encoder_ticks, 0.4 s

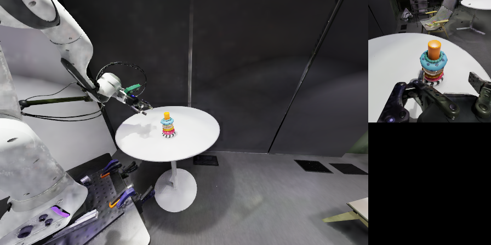R joints 16 13 27 -128 -68 105 -37, 500 180 202, 50 -70 -51, -83 -56 -4, 84. Camera 192 -485 498, 61 63 -49, 72 -70 -1
2229,2198,2361,594,1269,3244,1628,84

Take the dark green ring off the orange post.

2221,2195,2352,580,1216,3286,1591,84
